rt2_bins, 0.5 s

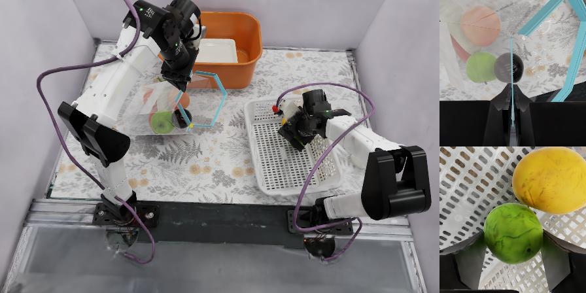R 283 -255 51, 40 17 -90, 76 -61 22, 62. L 305 127 272, 33 -15 -93, -32 -95 3, 1. Camera -180 20 853, 46 0 -89, 4 -100 2

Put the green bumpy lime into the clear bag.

0 128 142 178 171 136 126 194 123 114 117 129 134 127 255
